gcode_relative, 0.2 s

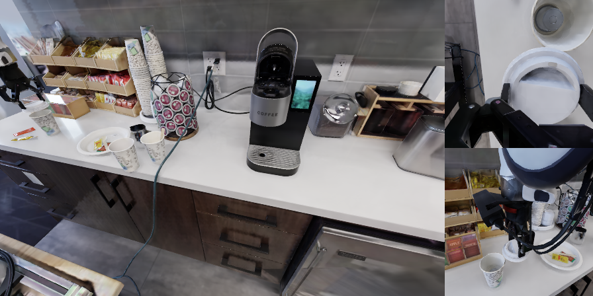R 510 435 184, 2 0 -100, 100 0 2, 75. Camera 57 -590 495, 75 26 -61, 31 -95 -3

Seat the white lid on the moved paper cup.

G91 G1 X4.0 Y7.9 Z0.1 A0.0 B0.0 C0.0 S75.7
